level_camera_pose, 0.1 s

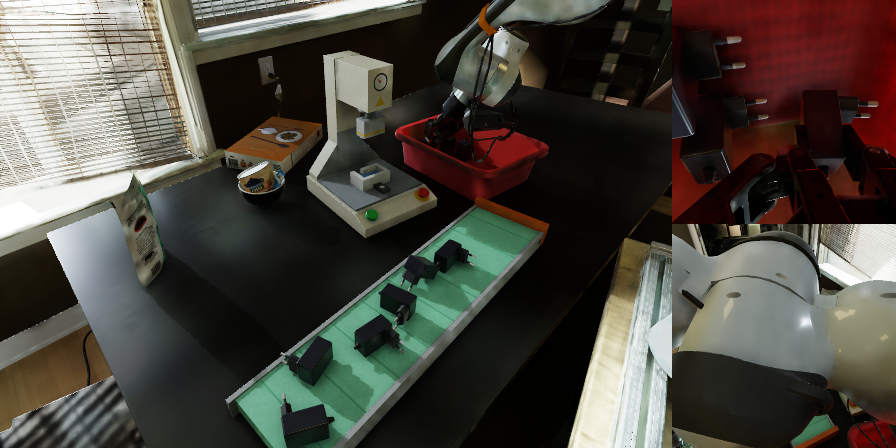R 252 475 1026, -39 87 30, -83 -19 -53, 28. Camera 535, -3 59 81, 100 4 0
R563619507461587530417481447028

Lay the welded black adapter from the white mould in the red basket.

R562620508462587531417483446000
